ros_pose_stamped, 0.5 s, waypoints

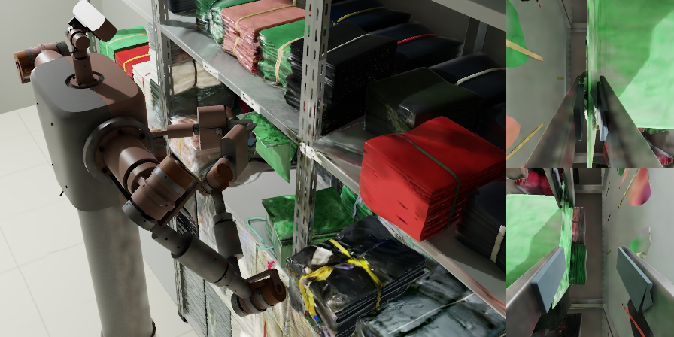R 462 -20 379, 84 54 0, 0 0 100, 47. L 512 83 341, 93 -37 0, 0 0 -100, 9. Camera -386 -1361 1378, 44 69 -58, 84 -54 0
right_pose: {position: {x: 0.4622, y: -0.0204, z: 0.3787}, orientation: {x: 0.338, y: 0.622, z: 0.620, w: 0.339}}
right_gripper: {position: 0.0466}
left_pose: {position: {x: 0.5123, y: 0.0825, z: 0.3410}, orientation: {x: -0.395, y: 0.586, z: -0.586, w: 0.397}}
left_gripper: {position: 0.0094}

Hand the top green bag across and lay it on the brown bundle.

right_pose: {position: {x: 0.4563, y: -0.0246, z: 0.3835}, orientation: {x: 0.340, y: 0.619, z: 0.622, w: 0.338}}
right_gripper: {position: 0.0453}
left_pose: {position: {x: 0.5120, y: 0.0822, z: 0.3432}, orientation: {x: -0.394, y: 0.585, z: -0.587, w: 0.397}}
left_gripper: {position: 0.0000}
